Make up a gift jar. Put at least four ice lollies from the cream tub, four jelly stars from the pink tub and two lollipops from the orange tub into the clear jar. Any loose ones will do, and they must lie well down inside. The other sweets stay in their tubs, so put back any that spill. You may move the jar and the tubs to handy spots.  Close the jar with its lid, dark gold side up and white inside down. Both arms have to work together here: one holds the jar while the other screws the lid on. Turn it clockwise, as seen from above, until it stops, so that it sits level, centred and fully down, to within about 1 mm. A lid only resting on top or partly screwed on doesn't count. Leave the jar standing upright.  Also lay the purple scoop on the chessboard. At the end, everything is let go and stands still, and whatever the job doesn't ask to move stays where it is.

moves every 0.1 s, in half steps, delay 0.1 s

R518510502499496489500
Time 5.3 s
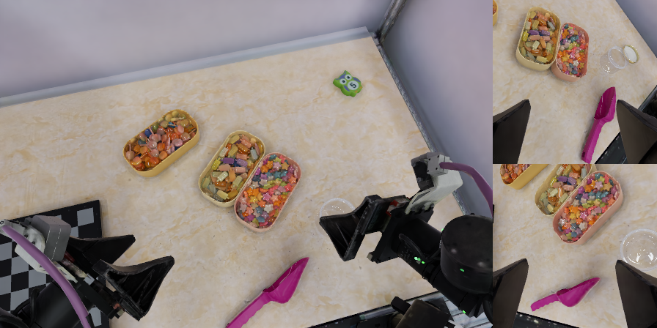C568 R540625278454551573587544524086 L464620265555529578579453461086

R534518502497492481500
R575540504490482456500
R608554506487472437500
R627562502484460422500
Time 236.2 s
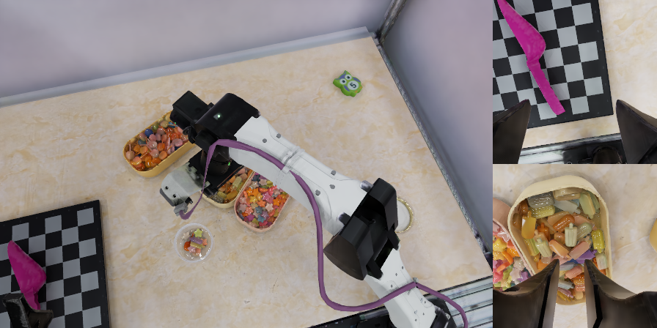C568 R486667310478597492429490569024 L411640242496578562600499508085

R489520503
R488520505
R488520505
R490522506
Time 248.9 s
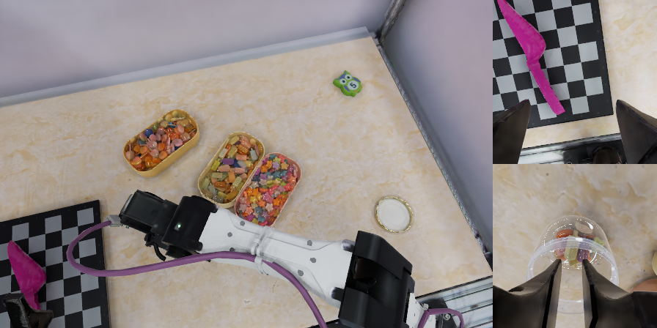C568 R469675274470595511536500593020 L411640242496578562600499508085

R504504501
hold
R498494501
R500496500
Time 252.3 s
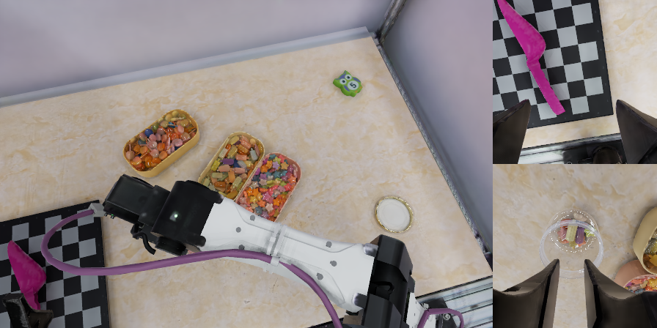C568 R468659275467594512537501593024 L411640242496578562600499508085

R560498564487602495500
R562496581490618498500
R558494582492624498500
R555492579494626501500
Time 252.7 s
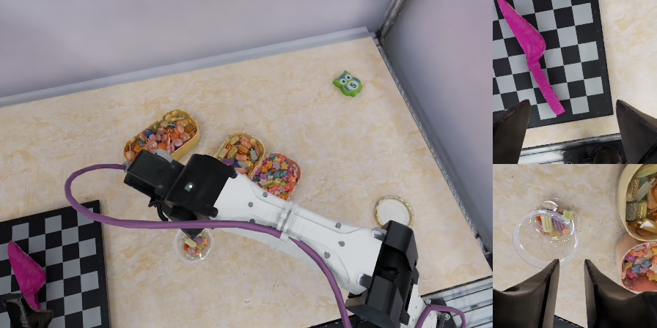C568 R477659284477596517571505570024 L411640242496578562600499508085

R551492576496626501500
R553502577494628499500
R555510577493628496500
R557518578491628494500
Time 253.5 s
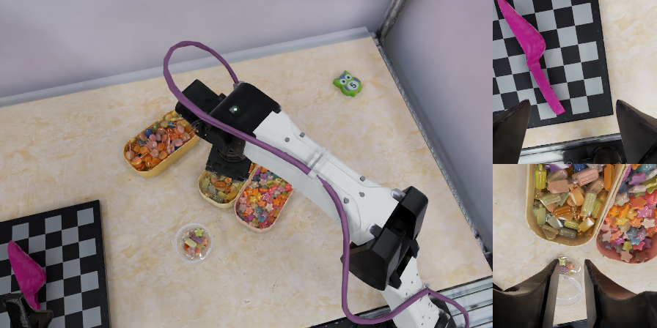C568 R492656306499598522593509464024 L411640242496578562600499508085

R514590510497532489500
R504562509500518492500
R494528515507512496500
R496524509505508495500
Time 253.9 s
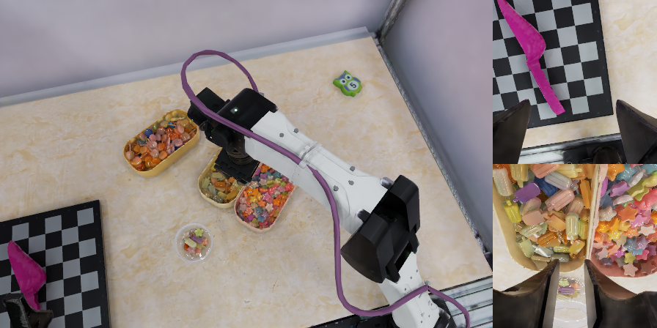C568 R495666308505598517586504449024 L411640242496578562600499508085

R499524506504506493500
R502524507504506493500
R503524505502504492500
R505524503500504492500
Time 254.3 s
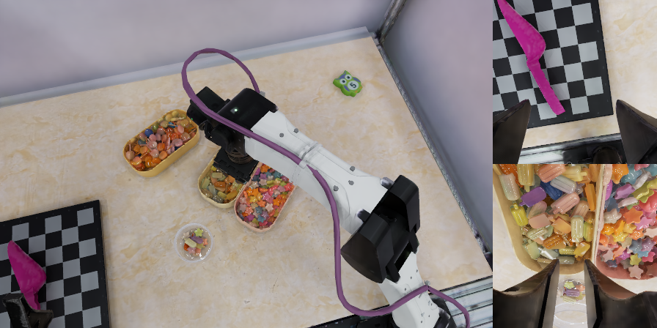C568 R495666309505598519584506447024 L411640242496578562600499508085

R504522499499502494500
R503518497
R501506496
hold
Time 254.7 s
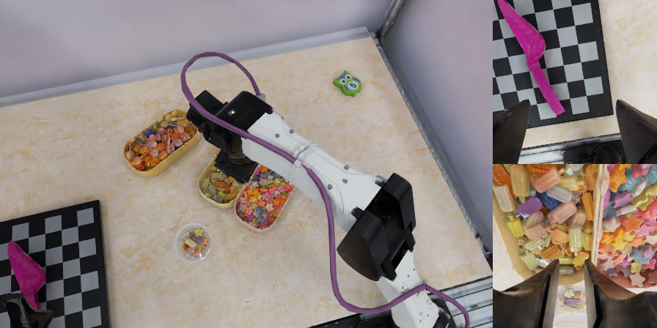C568 R496669309509598519584503445024 L411640242496578562600499508085

R499498498
R499498498
R499498498
R499498498
R499498496
R499498496
R499498498
R498494500
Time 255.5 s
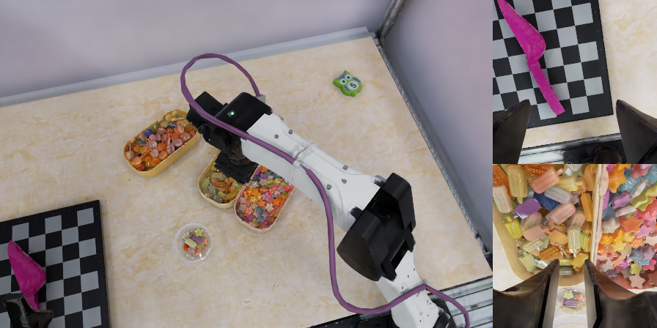C568 R496669309509598519584503445024 L411640242496578562600499508085

R498494500
R498494500
R498494500
R498494500
R500494500
R500496502498498500495
R500498502495496497495
R501506504493494494495
R501518502492492492500
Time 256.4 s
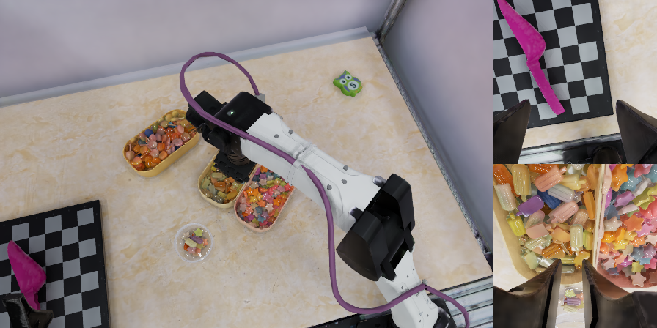C568 R495668310508598520584504446020 L411640242496578562600499508085

R509536496490492489500
R512540495490494491500
R509534498493496494500
R509536498495498495500
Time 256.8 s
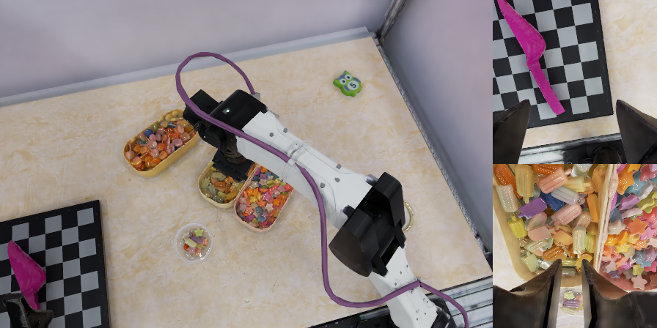C568 R495669310510598519585502448019 L411640242496578562600499508085

R509536496493498494500
R509538498495498495500
R506536501
R506536499
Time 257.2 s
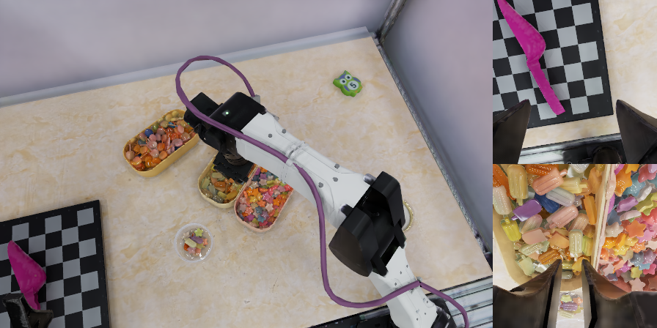C568 R495672310511598518586500448019 L411640242496578562600499508085

R506530499
R504522501
R504518501
R504516501
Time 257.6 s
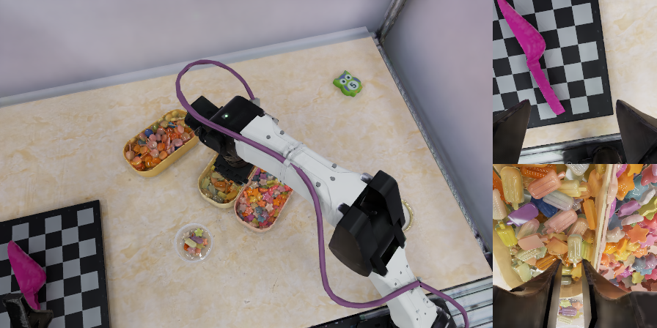C568 R495674309511598517586500448019 L411640242496578562600499508085

R506516499
R506516499
R506516499
R504512501
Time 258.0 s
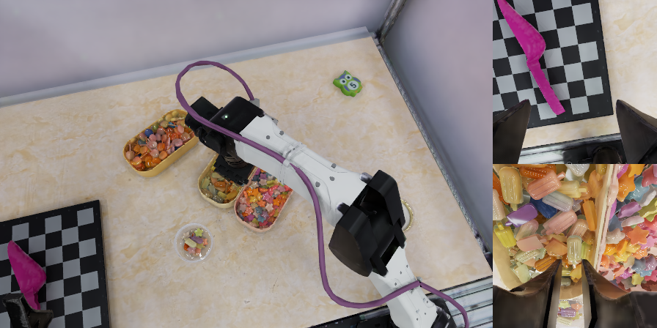C568 R495674309511598517586499449019 L411640242496578562600499508085

R501508502
R502506500
hold
hold
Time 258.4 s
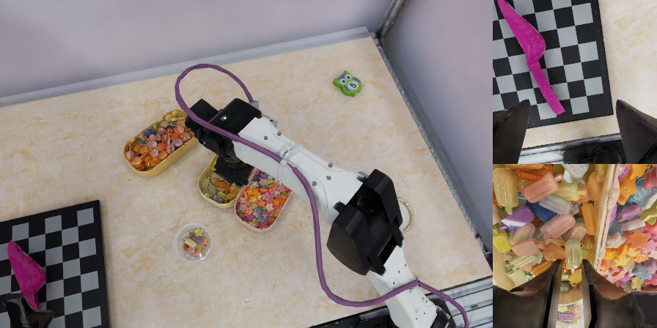C568 R496676309512598516586498449019 L411640242496578562600499508085

R500496500
R500496500
R500496500
R500496500
R500496500
R500496500
hold
R498496500
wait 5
R500502500
R500508500
R502510500
R502514500
R500514502
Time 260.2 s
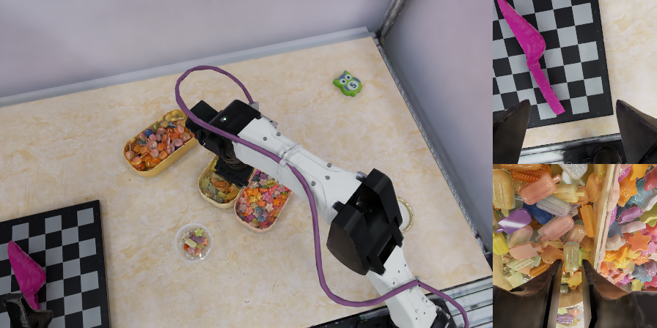C568 R496677309513598516586497449019 L411640242496578562600499508085

R498510501
R498510501
R498510501
R498510501
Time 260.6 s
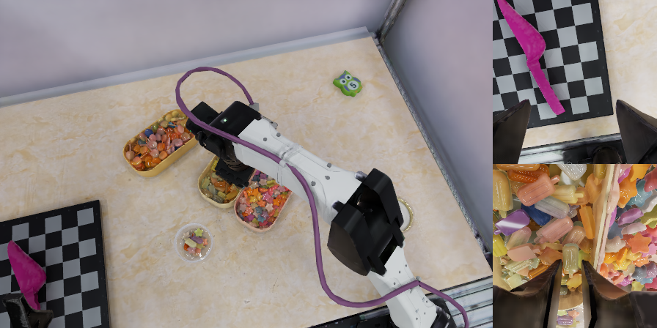C568 R496678309513598516586497449019 L411640242496578562600499508085

R498510501
R498510501
R498510501
R498510501
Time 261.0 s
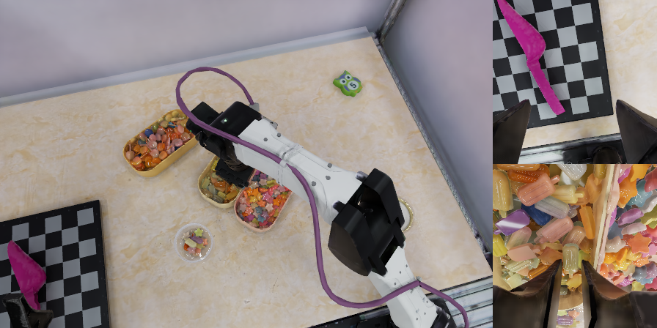C568 R496678309512598516586497449019 L411640242496578562600499508085

R498510501
R498510501
R498510501
R498510501500500502487
R498510501500500502487
R500510500498500500492
R500510498498500500493
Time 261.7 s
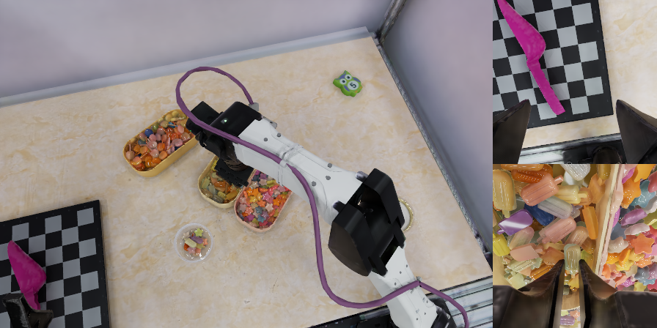C568 R495678309512598517586498449013 L411640242496578562600499508085

R500510498498500500493
R500510498498500500493
R500510498
R500508498
R500510498
R500510498
R500510498
R500510498
R500510498
R500510498
R500504498
R500498498
R500468498501500502490
R500440500505500505490
R500402500509500513490
R497364503516500518490
R495356503516500518490
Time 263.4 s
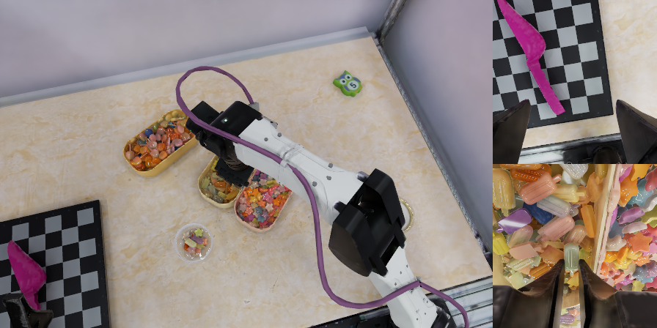C568 R496676309511598517586499449013 L411640242496578562600499508085

R493364502515498516490
R481404479510468509490
R473444452508440500490
R461464431509412496490
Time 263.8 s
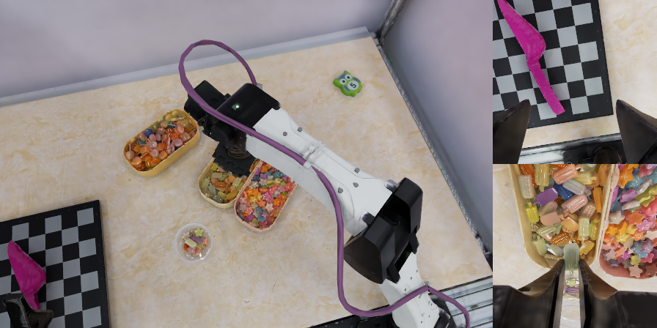C568 R494662310504597523588508454013 L411640242496578562600499508085

R446466417511396499490
R437462421514388503490
R435462428513386507490
R438466435515386508490
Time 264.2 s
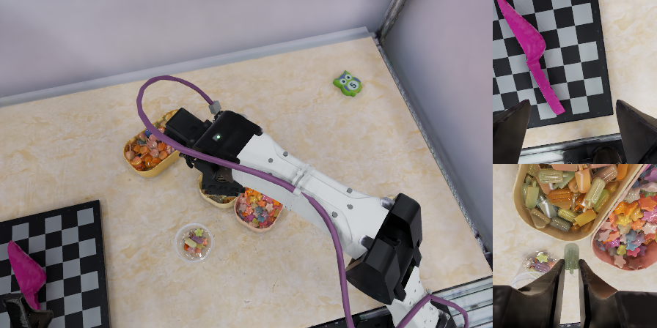C568 R488662297497597524600504499013 L411640242496578562600499508085

R438468433513386507490
R435468430513384505490
R433466428513384507490
R433468428513384507490
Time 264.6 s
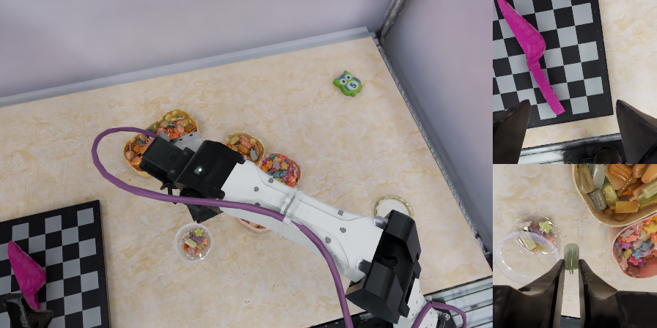C568 R481662287485597521586502551013 L411640242496578562600499508085

R431472429512384509490
R441492446510406509490
R449514463510426511490
R461514482506454510490
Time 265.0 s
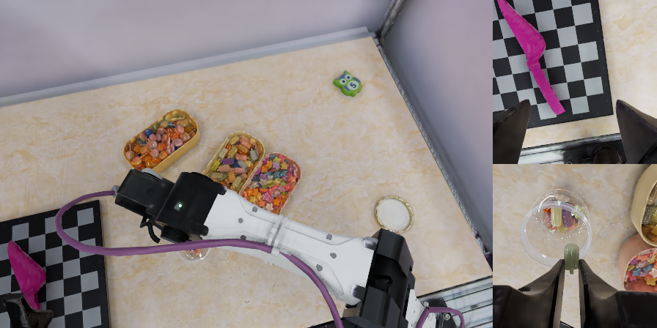C568 R474662276476596514551500586013 L411640242496578562600499508085

R475510492504474509490
R476492496501486511490
R478490497501492511490
R481486493500494508490
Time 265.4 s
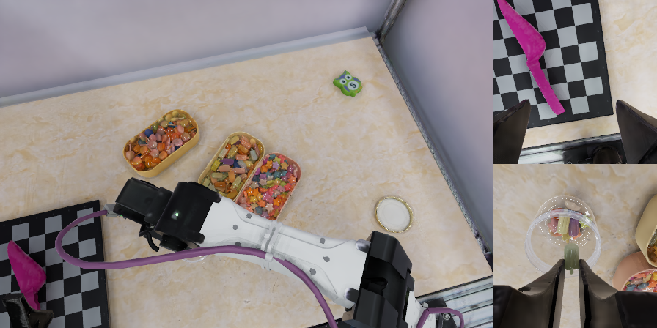C568 R472665275474596512539499592013 L411640242496578562600499508085

R483486494500494508490
R485486494501496506490
R487488495501496506490
R489488495
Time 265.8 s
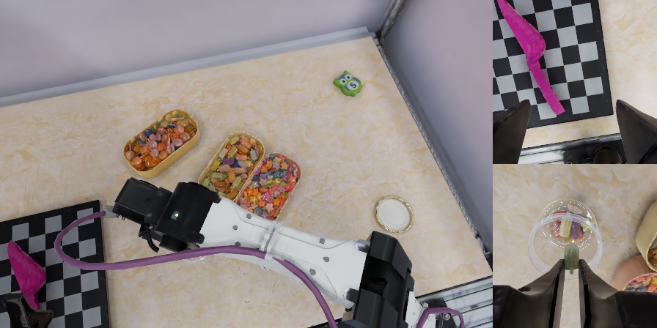C568 R471665275473595511537500593013 L411640242496578562600499508085

R492488498
R496488501
R497490503
R497490503
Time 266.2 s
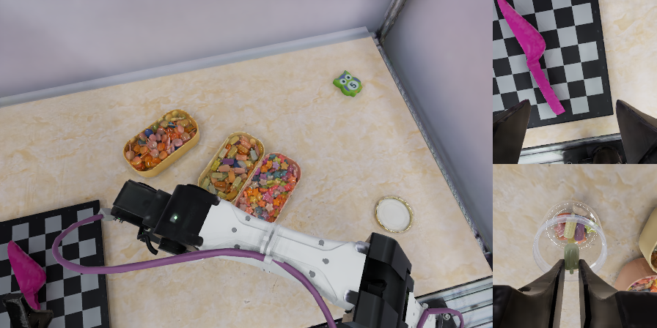C568 R470665274472595511536500593013 L411640242496578562600499508085

R497490503
R497490503
R497490503
R500494502
R501496502
hold
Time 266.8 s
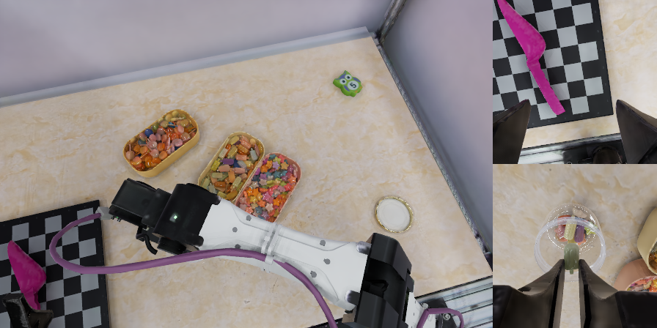C568 R470664275470595511536500593013 L411640242496578562600499508085

hold
hold
hold
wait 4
R504502501
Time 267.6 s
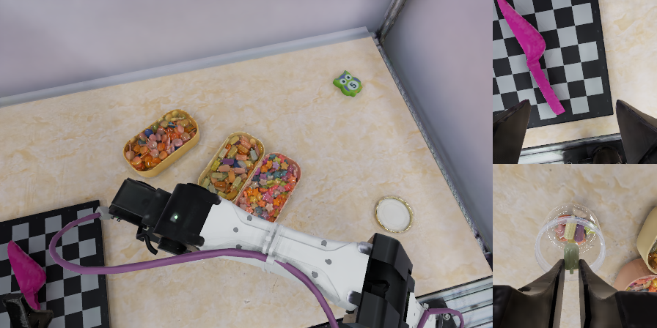C568 R470663275470595512536500593013 L411640242496578562600499508085

R504504501
R502516499
R502530499
R501544496
R501552496
R499550498
R496536499
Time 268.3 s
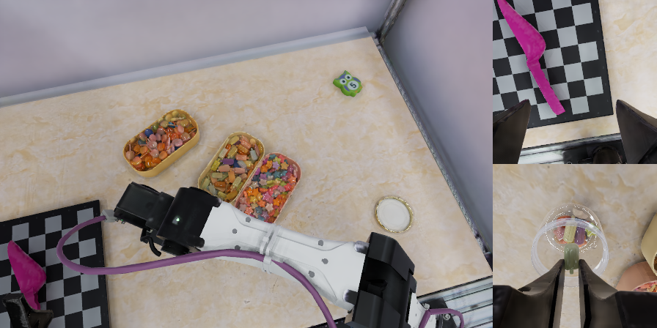C568 R470668274471595511536500593013 L411640242496578562600499508085

R494530499
R494526499
R497530497
R499534496
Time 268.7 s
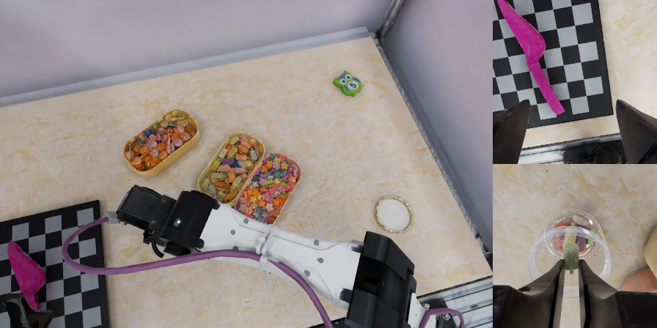C568 R470670274470595512536500593013 L411640242496578562600499508085

R499536496
R501536496
R499528496499500498514
R501524496499500498508
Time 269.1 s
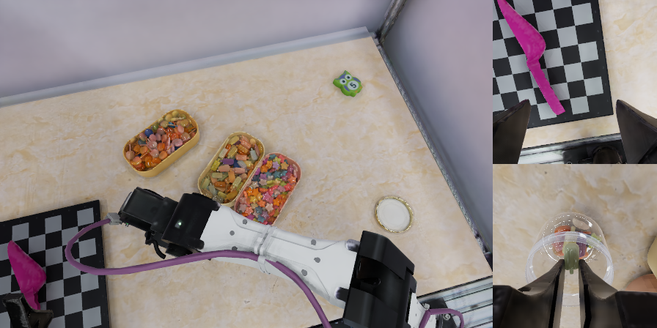C568 R470673274470595512536500593014 L411640242496578562600499508085

R501522496499500498507
R501522494
R501522494
R503522495
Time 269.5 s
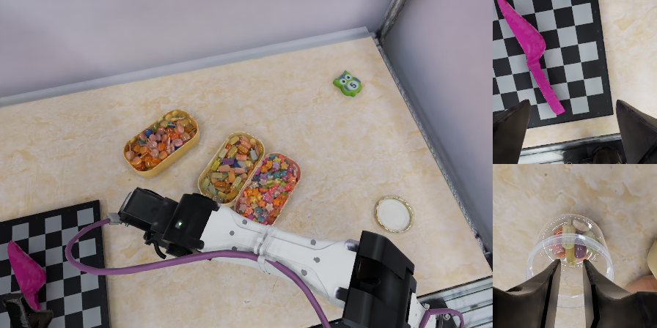C568 R469673274469594512536500593022 L411640242496578562600499508085

R503520495
R503518495
R501514496
R501512496
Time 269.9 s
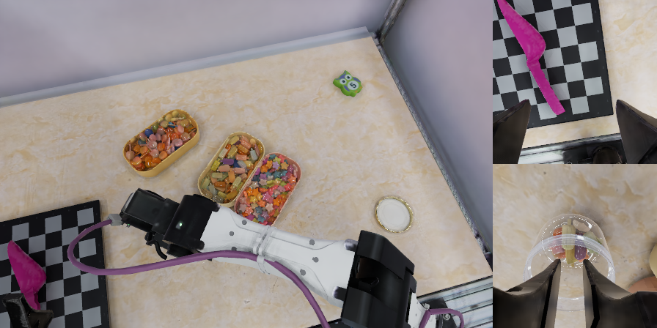C568 R470674274470595512536500593022 L411640242496578562600499508085

R499510496
R501510496
R501510496
R501508496
R500508498
R500508498
R500506498
hold
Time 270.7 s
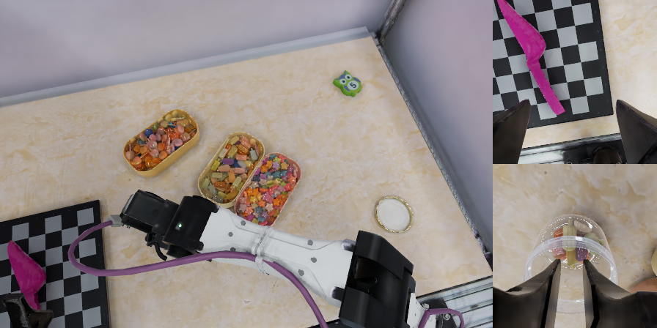C568 R470675274470595511536500593022 L411640242496578562600499508085

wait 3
R500482500
R500466500
R500426500
R495388503
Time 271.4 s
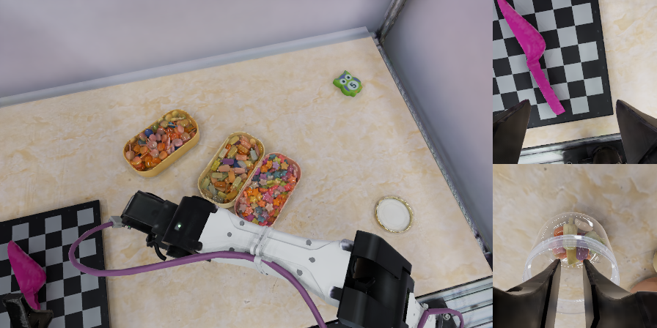C568 R470675274471595511536500593022 L411640242496578562600499508085

R498390501
R509414498
R566460500498510493500
R612480507498520491500
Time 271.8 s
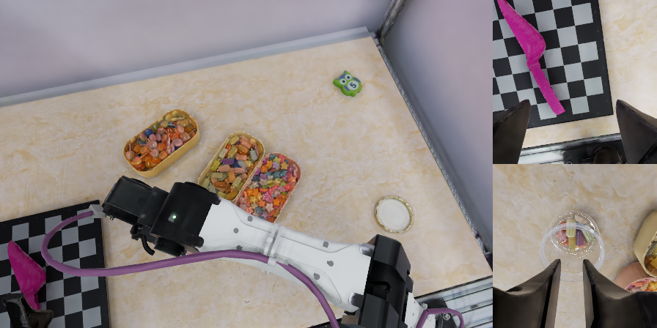C568 R468660275467594512536500593022 L411640242496578562600499508085

R650484516501532496500
R656458534508540510500
R647444555514546520500
R643452562518548521500
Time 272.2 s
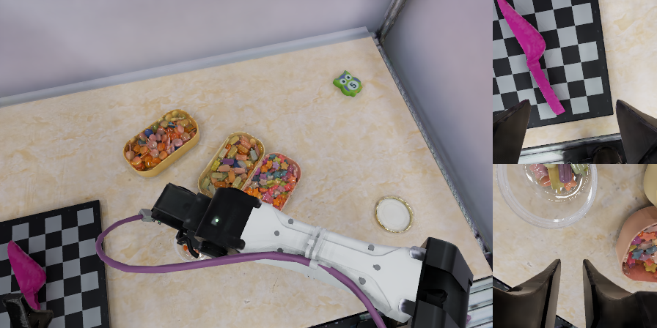C568 R491663272478597510545501589022 L411640242496578562600499508085

R644470558517548516500
R648486551514546512500
R652488550512546509500
R652486550515544508500
